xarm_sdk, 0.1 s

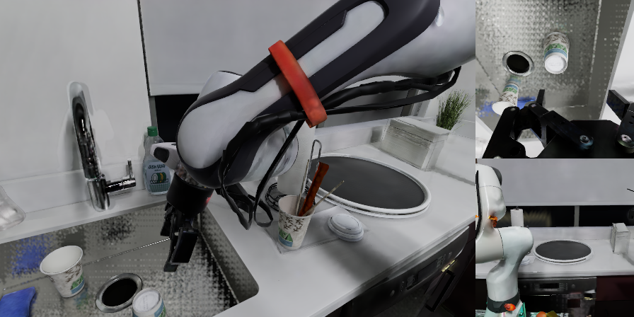R 484 536 92, 0 38 -93, -100 0 0, 88. Camera 131 538 441, 85 -34 -41, -36 -93 4
arm.set_servo_cartesian([483.6, 535.5, 92.3, -179.8, 22.1, -90.0])
arm.set_gripper_position(850)

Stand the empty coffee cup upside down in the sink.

arm.set_servo_cartesian([483.6, 535.4, 91.9, -179.8, 22.1, -90.1])
